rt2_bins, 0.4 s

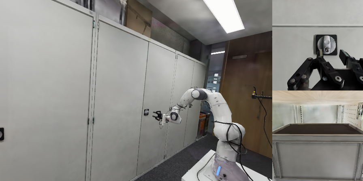R 750 7 447, 89 45 1, -1 -1 100, 46. Camera -156 972 854, 81 -58 -8, -57 -82 9

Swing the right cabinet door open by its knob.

0 164 145 130 128 128 126 119
